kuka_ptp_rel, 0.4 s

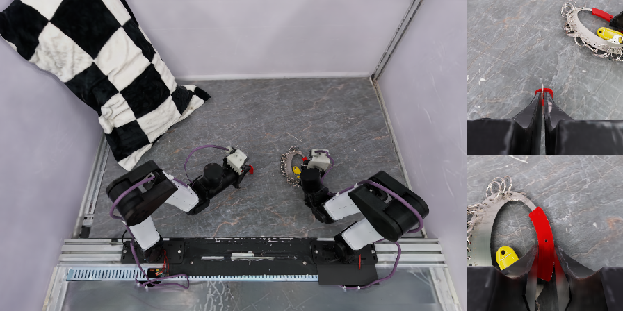R joints 33 87 8 50 39 20, 290 -225 19, 92 -13 -38, -15 -99 -2, 18. L joints -49 99 24 62 -2 0, 275 -3 66, 66 -71 -23, -73 -68 1, 1. Camera -167 14 956, 48 3 -88, 1 -100 -3

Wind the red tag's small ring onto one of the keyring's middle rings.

R: GRIP(0.0)
L: PTP_REL {A1 0.04, A2 1.84, A3 1.19, A4 0.45, A5 0.04, A6 0.00}
L: GRIP(0.1)
